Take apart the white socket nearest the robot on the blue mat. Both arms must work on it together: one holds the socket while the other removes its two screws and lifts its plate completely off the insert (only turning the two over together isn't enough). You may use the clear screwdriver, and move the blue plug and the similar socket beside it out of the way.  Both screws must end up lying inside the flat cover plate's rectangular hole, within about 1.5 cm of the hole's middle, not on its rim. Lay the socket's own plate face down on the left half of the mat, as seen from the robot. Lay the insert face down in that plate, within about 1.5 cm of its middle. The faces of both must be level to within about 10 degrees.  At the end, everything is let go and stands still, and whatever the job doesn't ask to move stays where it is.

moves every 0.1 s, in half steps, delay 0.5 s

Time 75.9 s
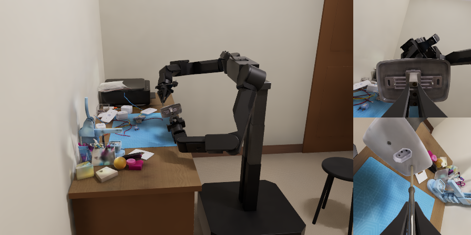C520 R481643706491566425431442457009e515602810 L495650683473444579596476515010e569663609

R499496510 L502496504
R499496510 L502496504
R499496512 L502496504
R499496512 L502496504
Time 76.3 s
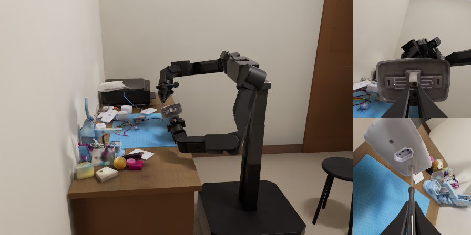C520 R481643706489564424436436456009e516604812 L495649683473444579596476515010e569663609

R499496512 L502496504
R499496510 L502496504
R497496512497500506492 L502498504
R497496514497498510492 L502498504
R501496514495498510492 L501498506
R498494516495498510492 L501498506
R498494516497498510492 L502498504
R496494516497498510492
R499496514497498510492
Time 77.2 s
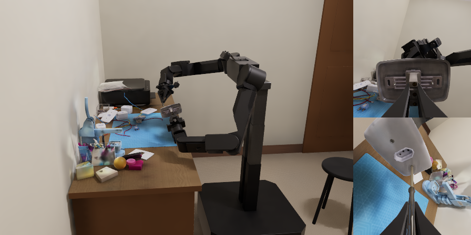C520 R481642706488563423438435456009e517604812 L495649683473444579596476515010e569663609

R499496514497498510492
R497496514497498512492
R497496514497498510492
R499496514497498510492
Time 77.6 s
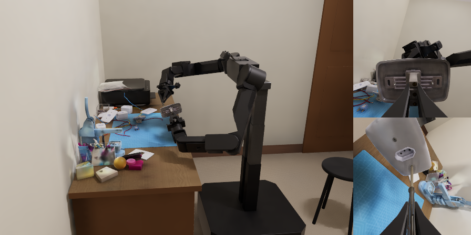C520 R481642707486560421444429456009e518605813 L495649684474444578596476515010e569663609

R497496514497498512492
R499498514497500506492
R497498514
R495498514
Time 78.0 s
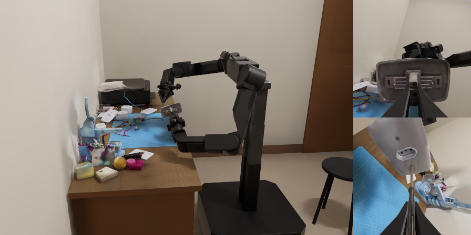C520 R481642707484558420451425456009e519606815 L495649684473444578596476515010e569663609

R497498514
R497498514
R495498514
R495498514
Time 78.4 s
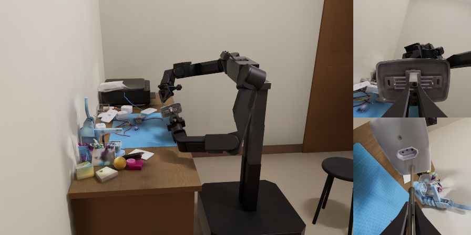C520 R481642707482555419456422456009e520607815 L495649684473444578596476515010e569663609

R497498514
R494498516499500506492
R494498516497498512492
R496496516497496512492
R496498518497496512492
R496498518497498512492
R498498516497498512492
R498498516497496514492
R496498516497496512492
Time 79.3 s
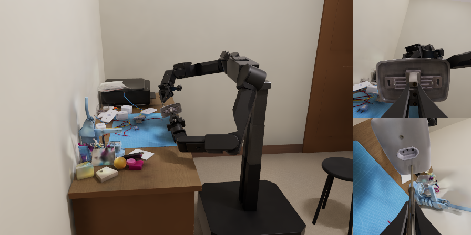C520 R481642707482553417461419456009e520607816 L495649684473443578596476515010e569663609

R496498516497498512492
R496498516499498512492
R496500516497498512492
R496500516497498514492
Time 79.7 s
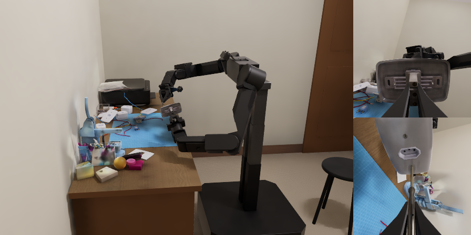C520 R481642707480549415470415457009e521608817 L495649684474443578596476515010e569663609

R496500516497498512492
R496498516499496512492
R496498516499498508492
R496500516
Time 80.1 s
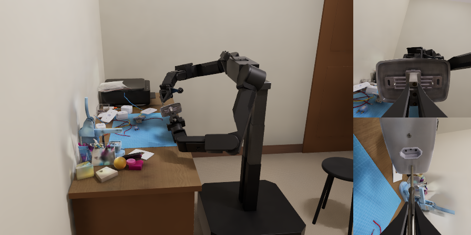C520 R481642707479545413479411459009e522610818 L495648684474443578596476515010e569663609

R494500516
R494498516
R494498516
R494500516
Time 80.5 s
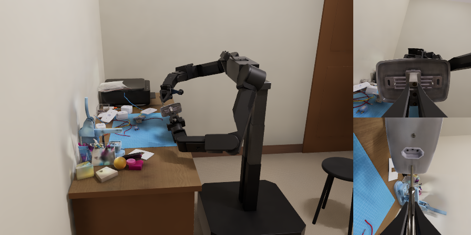C520 R481642707479541411488409460009e523611819 L495648684474443578596476515010e569663609

R495498514
R495498512
R493498509 L498502496
R493498507 L498502496
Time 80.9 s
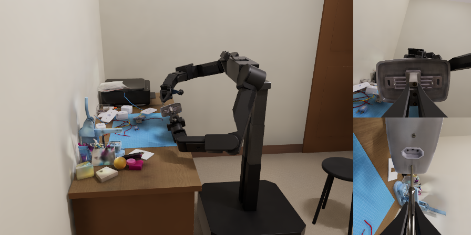C520 R481642707479541411488409461009e523611819 L495648684474443578596476515010e569663609

R493498507 L496502496
R493498507 L498502496
R493498507 L498502496
R491498505 L498500496
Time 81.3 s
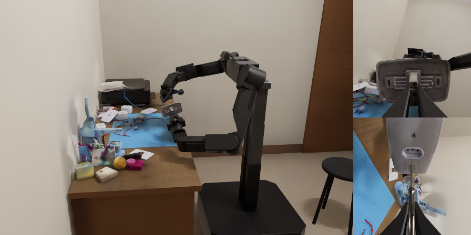C520 R481642708479541411488409461009e524611820 L495649685474443578596476514010e569663610

R493500505
R493500505
R496500504
R496498502
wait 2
R500502500499498506492
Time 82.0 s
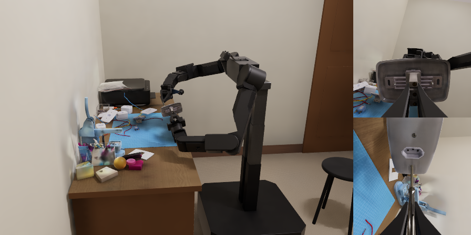C520 R482642708480541411489409460009e524611820 L496649685475443578596476514010e569663610

R500502498499496512492
R500502498497496512492
R502506498497494512492
R502506496497494512492
R500506496495496512492
R500506496495494512492
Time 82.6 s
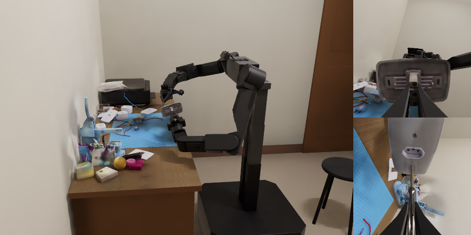C520 R482642708479540411493409460009e524611820 L496649685475443579596476514010e568663610

R498508496497494510492
R496506496497494510492
R498506496495494512492
R498506496495496512492
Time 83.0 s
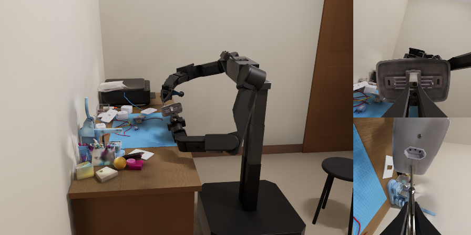C520 R482642708479536409505407462009e525612821 L496649685475443578596476514010e568663610

R498506496497496512492
R498506496497494512492
R498506496495494510492
R498506496495494510492
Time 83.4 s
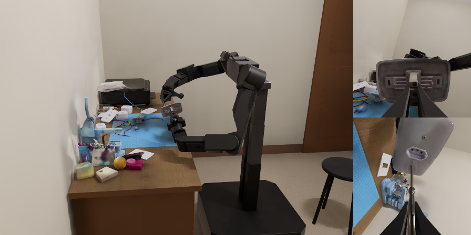C520 R482642708480531407516408465009e526613821 L496649685475443578596476514010e569663610

R498506496497494512492
R499506494497494512492
R499506494495494512492
R499506494495494512492
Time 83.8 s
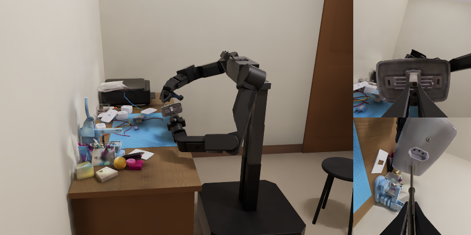C520 R482642708480527406527409469009e526615821 L495649685475443578596476514010e568663610

R497506492497494510492
R497506490498496504492
R497506490
R501504486
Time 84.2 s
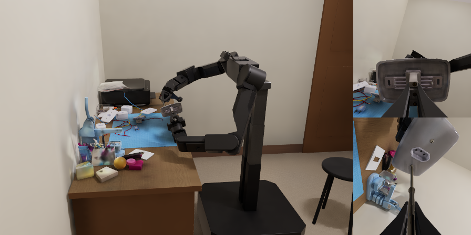C520 R482641708482522404538412472009e527616821 L496649685475443578596476513010e568663610

R503504486
R503504486
R501504490
R503500488
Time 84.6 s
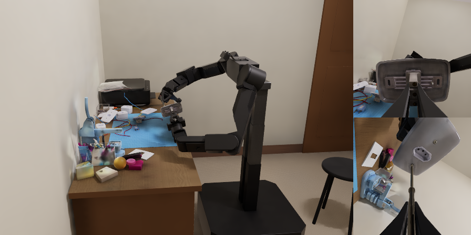C520 R481641709483520403545414475009e527617821 L496649685475444579596476514010e568663610

R503498488
R505498490
R505498492
R505498492
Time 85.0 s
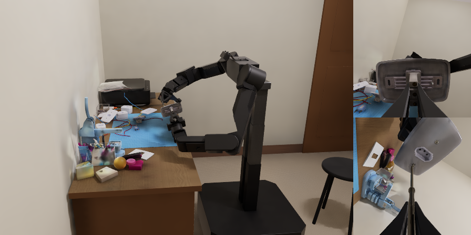C520 R481642709483520404544414474009e527617821 L495649685475444579596476514010e568663610

R505498492
R505498494
R502500498
R502500498
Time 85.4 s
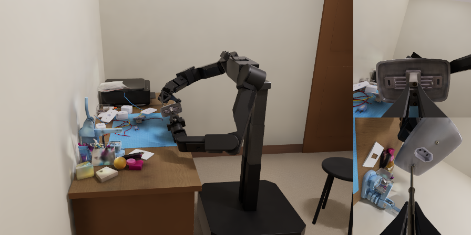C520 R480642709483520403544414475009e527617821 L495649685474443578596476514010e568663610

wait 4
R502500500
R500498504
R499498506
R497498510
R495498514
R492498517
R490496521
R489496527
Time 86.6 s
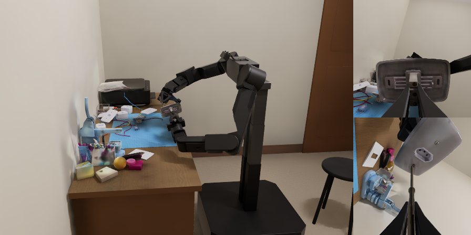C520 R480642708483520403544414475009e527617820 L495649684474443578596476515010e568663610

R487496527
R485496529
R485494533
R482492536502506502492
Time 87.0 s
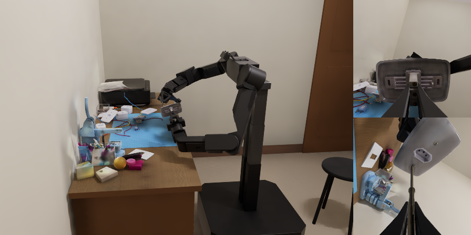C520 R481642708485519403545414476009e527617820 L495649684474443578596476514010e568663610

R480492536502508502492
R480494534502508502492
R483496530502506502492
R483498528504506502492
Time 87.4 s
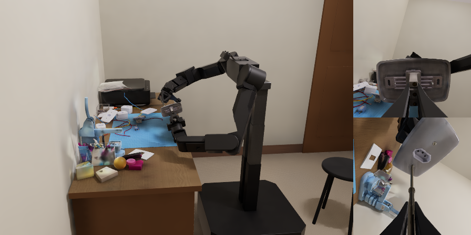C520 R481642709486519403545414477009e527617820 L495649685475443578596476514010e568663610

R483500530504508500492
R483498528504508500492
R486496523502506502492
R493496511
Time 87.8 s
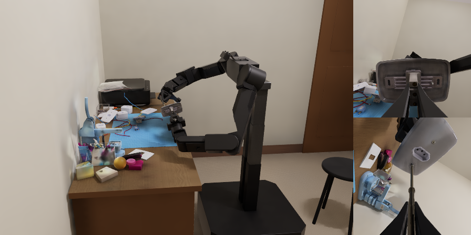C520 R481641709487518403545414477009e527617821 L496648685475443578596476514010e568663610

R498498504
R498498504
hold
hold
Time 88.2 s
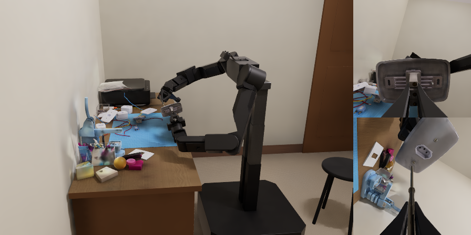C520 R480641712485520403544414475009e528616822 L496648685475443578596476514010e568663610

hold
hold
hold
R497502510503506486492
R496502520505510472492
